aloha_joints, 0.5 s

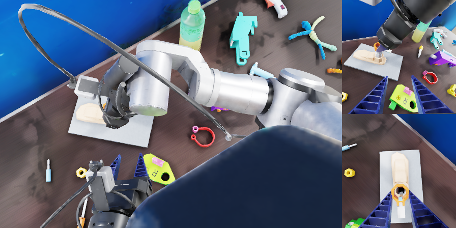R joints -46 -23 38 -95 -38 79 -83, 430 3 97, 32 36 -87, 74 -68 -1, 31. L joints 23 23 -33 -141 7 41 80, 285 22 158, 71 -53 -45, -47 -85 25, 48. Camera 136 6 878, 25 -15 -96, -52 -85 0
[0.400, 0.393, -0.577, -2.459, 0.124, 0.709, 1.397, 0.47, -0.809, -0.394, 0.664, -1.660, -0.659, 1.386, -1.456, 0.30]

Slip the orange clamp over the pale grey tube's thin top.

[0.400, 0.394, -0.578, -2.458, 0.124, 0.706, 1.397, 0.48, -0.817, -0.389, 0.668, -1.637, -0.661, 1.380, -1.471, 0.00]
